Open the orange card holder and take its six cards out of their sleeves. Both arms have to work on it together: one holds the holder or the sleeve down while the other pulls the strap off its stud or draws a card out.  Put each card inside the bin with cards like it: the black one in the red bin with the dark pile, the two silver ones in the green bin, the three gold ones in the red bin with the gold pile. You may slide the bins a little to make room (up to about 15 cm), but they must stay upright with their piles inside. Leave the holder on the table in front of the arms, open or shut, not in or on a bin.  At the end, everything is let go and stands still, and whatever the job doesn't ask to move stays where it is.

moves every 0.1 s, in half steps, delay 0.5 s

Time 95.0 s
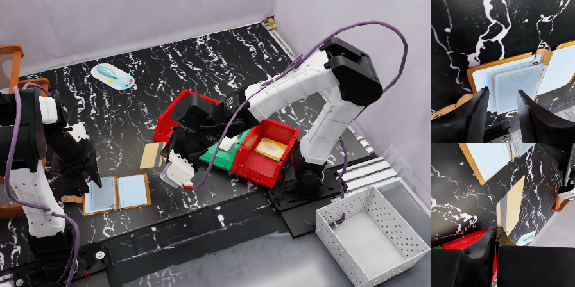C548 R472714435432574502427433512002 L424738430533594506592466520031

R596482529495532479500 L509526499
R603486532497534480500 L509528499
R608490536497534480500 L509526499
R611492535497534480500 L509526499
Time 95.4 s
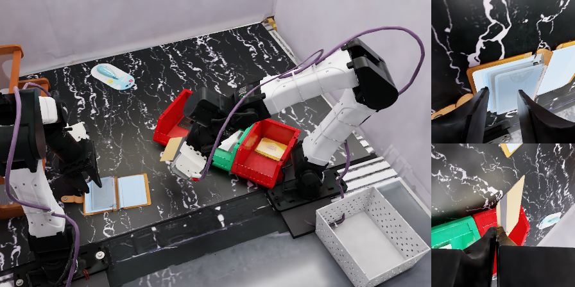C548 R483711438440579510424440525002 L424738430533594506592466520031

R615496536497534480500 L509526499
R615498536496532482500 L509526499
R615502534496530482500 L509526499
R616506533497530480500 L509526499
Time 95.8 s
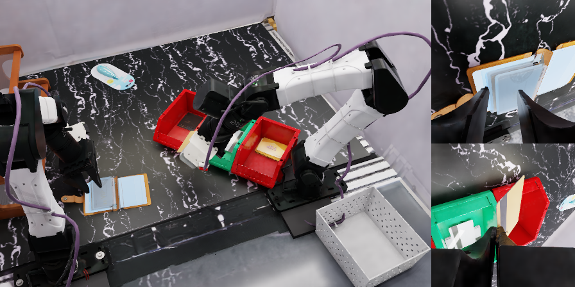C548 R495708441448584516425447538002 L424738430533594506592466520031

R617510529495528479500 L509526499
R618516527494526476500 L509526499
R619520525492524476500 L509526499
R615526519492520476500 L509526499
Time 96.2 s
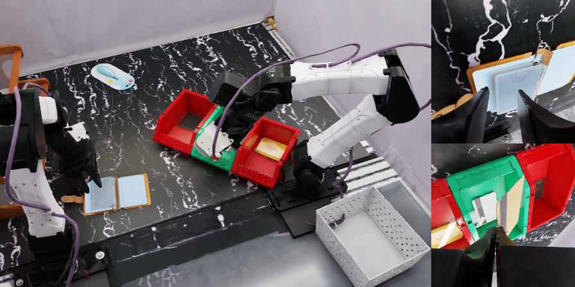C548 R509706447457587522429452552002 L424738430533594506592466520031

R608532513490516475500 L509526499
R588562503489508477500 L509528499
R570584494489500479500 L509526499
R549594488487494482500 L509526499
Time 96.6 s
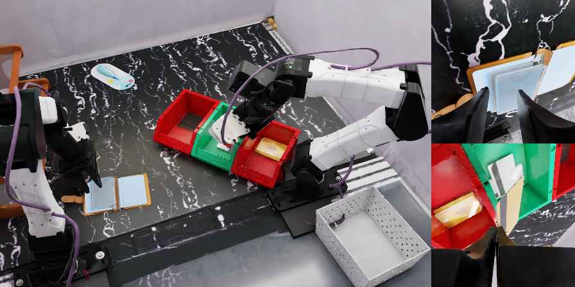C548 R524705453466590528438456565002 L424738430533594506592466520031

R528566489491492490500 L509526499
R509552493495492496500 L509528499
R501548492496490499500 L509528499
R502556490494492498500 L509528499
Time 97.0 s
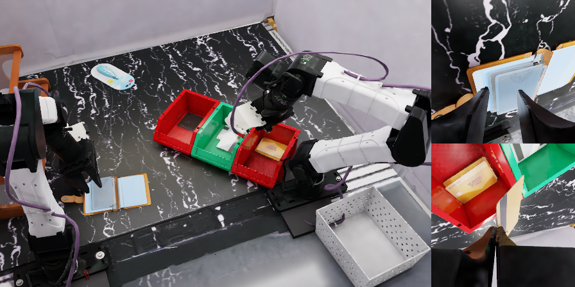C548 R537710457477592530444462574002 L424738430533594506592466520031

R506560485491492495500 L509526499
R508558484489492494499 L509526499
R511556481490494492499 L509528499
R511556481488494491499 L509528499
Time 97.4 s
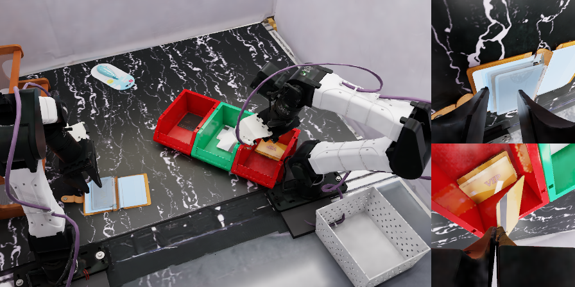C548 R540716457479593530443463574002 L424738430533594506592466520031

R510556480488494493499 L509526499
R511554481488496493499 L509526499
R507546481489496496500 L509526499
R504534484493496497500 L509528499
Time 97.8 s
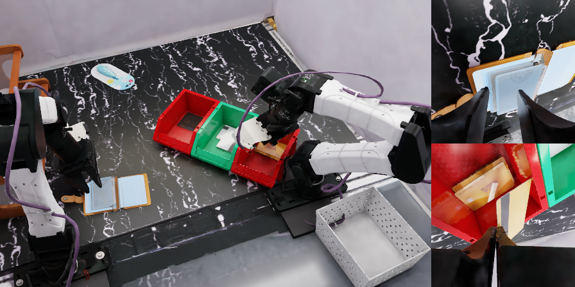C548 R539719458477592532443460572002 L424738430533594506592466520031

R502524488494496498500 L509526499
R504524489493496497500 L509526499
R507524488493496495500 L509526499
R507524488493496495500 L509528499
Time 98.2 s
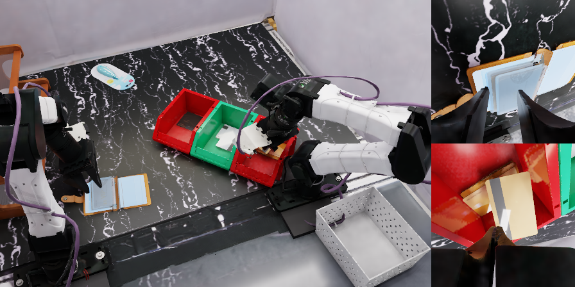C548 R540724457479593530442464573000 L424738430533594506592466520031

R507520488493496495500 L509526499
R505512491 L509526499
R501506496 L509526499
R501502496 L509528499
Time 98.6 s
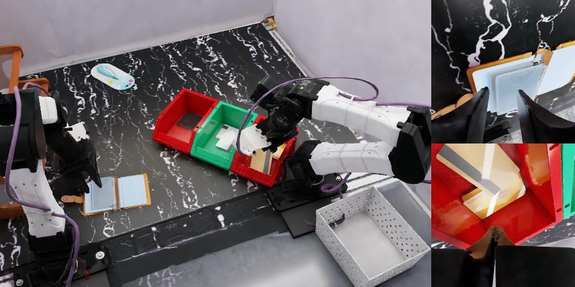C548 R540724457478593529442463573000 L424738430533594506592466520031

L509526499
L509526499
L509526499
L509526499
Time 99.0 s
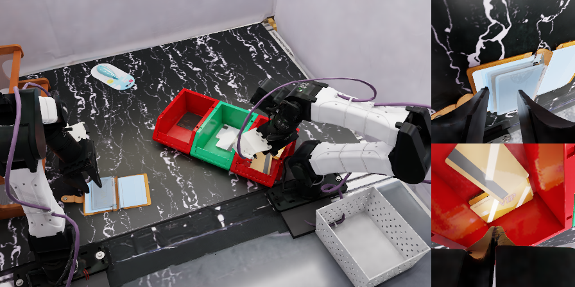C548 R540727456479594527441466573000 L424738430533594506592466520031

L509526499
L509526499
R500456500500500500515 L509526499
R498410499500500500515 L509526499
R470396493504490508514 L509526499
R443404487506482513500 L509526499
R440442478504478512500 L509526499
R434466476502482511500 L509526499
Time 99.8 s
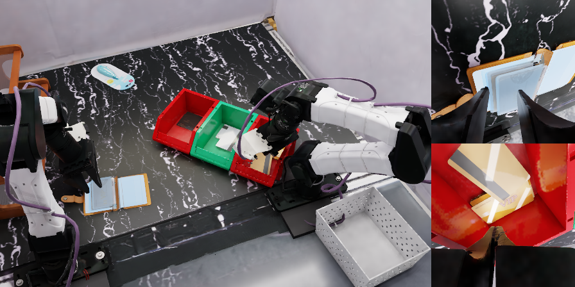C548 R541727455480594526440467573001 L424738430533594506592466520031

R423472482506484517500 L509526499
R416476486509484521500 L509526499
R402474489511482528500 L509526499
R395472491512484530500 L509526499
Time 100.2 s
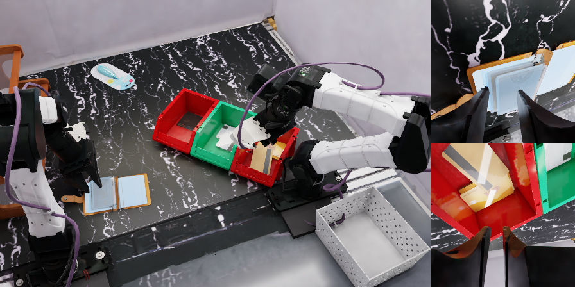C548 R535715454474593525434464567015 L424738430533594506592466520031

R395472491512484532500 L509526499
R389474489510480531500 L509526499
R387474488509480533500 L509526499
R389474489510478531500 L509528499
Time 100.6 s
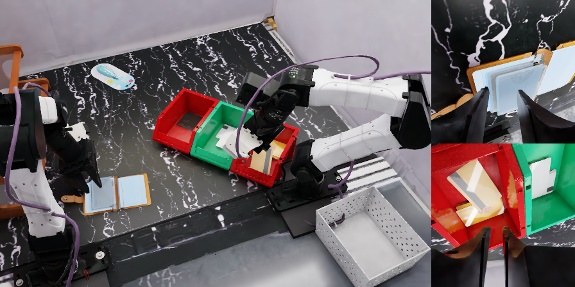C548 R525714448469593518424465554015 L424738430533594506592466520031

R385474483510474531500 L509526499
R382474479510472531500 L509526499
R384472478509472533500 L509526499
R383472476507470533500 L509526499
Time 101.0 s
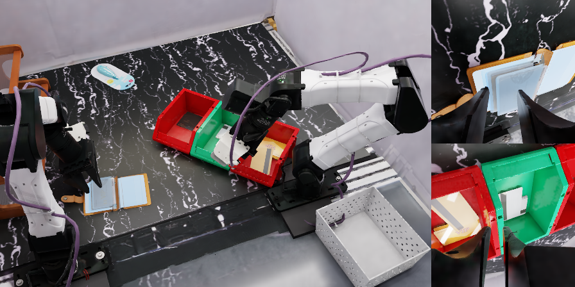C548 R512714445460590516421457545015 L424739430533594506592466520031

R379472474506468534500 L509526499
R382474473505468534500 L509526499
R379478470505466534500 L509526499
R378480467504466536500 L509526499
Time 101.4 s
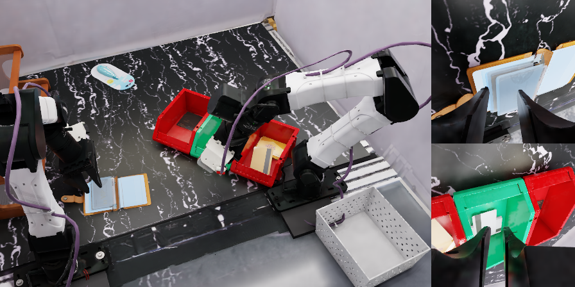C548 R501715442453587513420451534015 L424738430533594506592466520031

R378482465504464536500 L509526499
R379488464504464536500 L509526499
R379492464504464536500 L509526499
R379496464503464537500 L509528499
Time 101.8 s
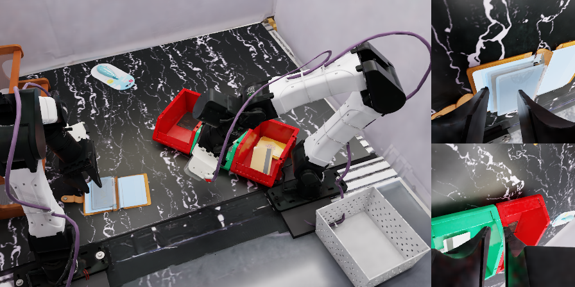C548 R487717438444583507420444519015 L424739430533594506592466520031

R379498464503466537500 L509526499
R381496464503466537500 L509526499
R381494464503466537500 L509526499
R389496467501474537500 L509526499
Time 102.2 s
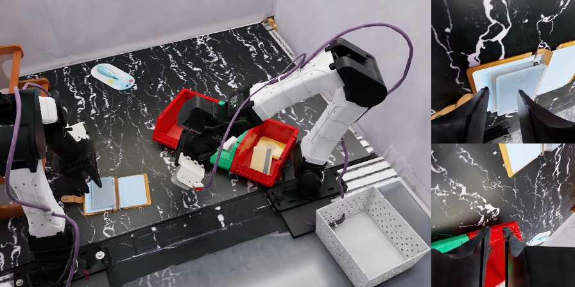C548 R473721434438578499422438506015 L424738430533594506592466520031

R395490474501482539500 L509526499
R401480478499488538500 L509526499
R413468481498492535500 L509528499
R421462483497494531500 L509526499
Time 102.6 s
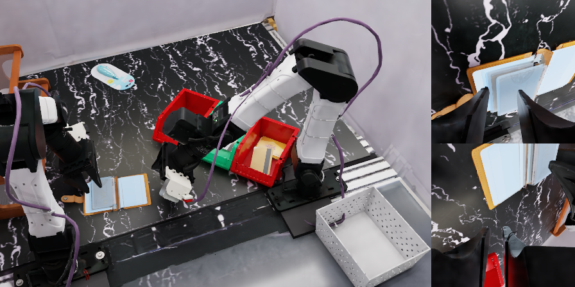C548 R463728431435575491425434494015 L424739430533594506592466520031

R426458485498496529500 L509526499
R433462486497498525500 L509526499
R440468488498498523500 L509526499
R447470489497498518500 L509526499
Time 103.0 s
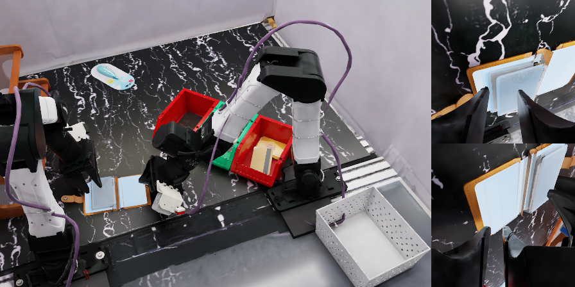C548 R453737428432571485430430487015 L424739430533594506592466520031

R448470491497500518500 L509526499
R448468491497500518500 L509526499
R448468491497500518500 L509526499
R455468494498500516500 L509526499
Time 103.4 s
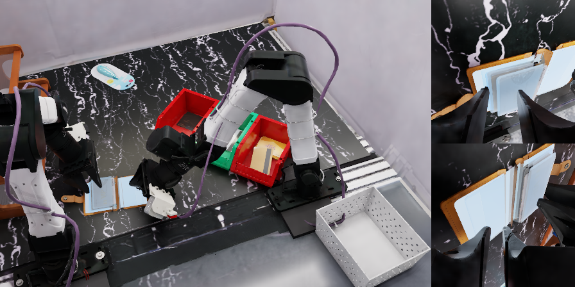C548 R448738427429568484433427487015 L424739430533594506592466520031

R459464495498500516500 L509526499
R463464495498500516500 L509526499
R465464496498500516500 L509526499
R465464496498500516500 L509526499
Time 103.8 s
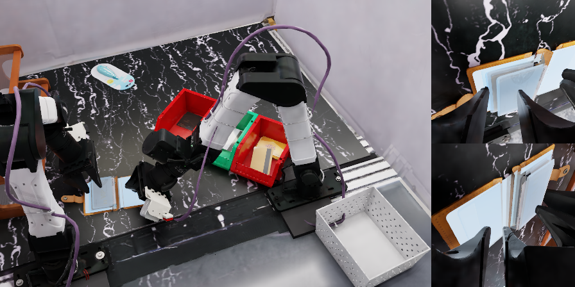C548 R446739426428568484434426486015 L424739430533594506592466520031

R465464496498500516500 L509526499
R470466495499500515500 L509526499
R480476497498502510500 L509526499
R490490498 L509526499
R500498500 L509526499
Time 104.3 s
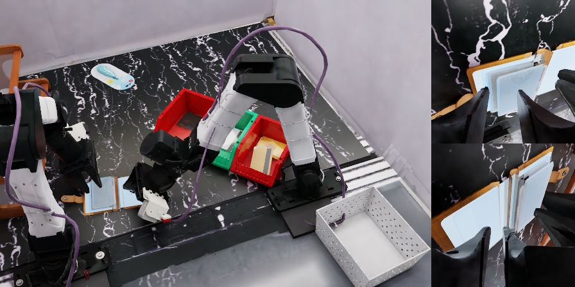C548 R444739426428567484434426486015 L424739430533594506592466520031

L509526499
R503504503 L509526499
R503502503 L509526499
R503502503 L509526499
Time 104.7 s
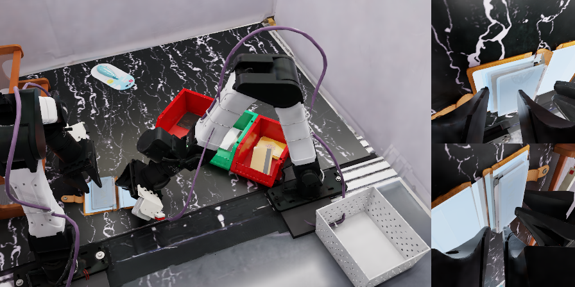C548 R440734425423562483440421486015 L424739430533594506592466520031

R503502503 L509526499
R501502503 L509526499
L509526499
L509526499
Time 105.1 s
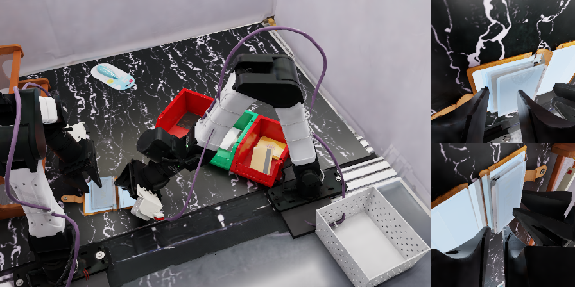C548 R440734425423562483440421487015 L424739430533594506592466520031

L509526499
L509526499
R496508499 L509526499
R491514497 L509526499
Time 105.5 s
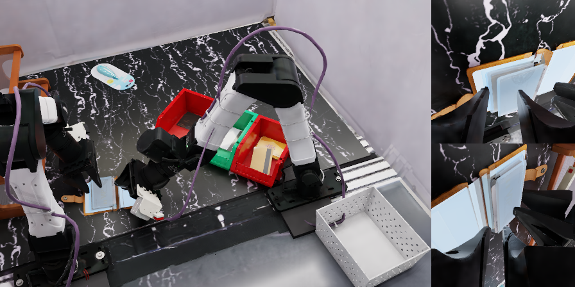C548 R440734425423562484439421487015 L424739430533594506592466520031

R487516495 L509526499
R484516496 L509526499
R484510496 L509526499
R482504497 L509526499
R480502497 L509526499
R484500498 L509526499
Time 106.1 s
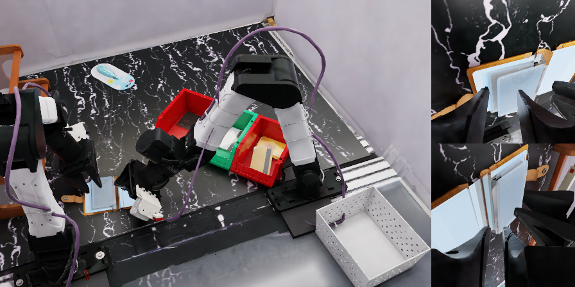C548 R440736425424563484438422487015 L424739430533594506592466520031

R488496498 L509526499
R492494499 L509526499
R494494500 L509526499
R494494500 L509526499
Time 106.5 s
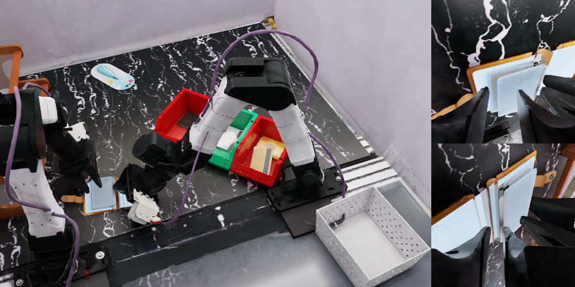C548 R438739425425564484437423487015 L424739430533594506592466520031

R494494500 L509526499
R494494500 L509526499
R496498499 L509526499
L509526499
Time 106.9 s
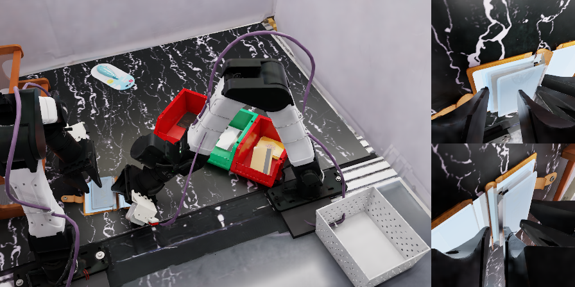C548 R437739425425564484437423487015 L424739430533594506592466520031

L509526499
L509526499
L509526499
R500500500500498500495 L509526499
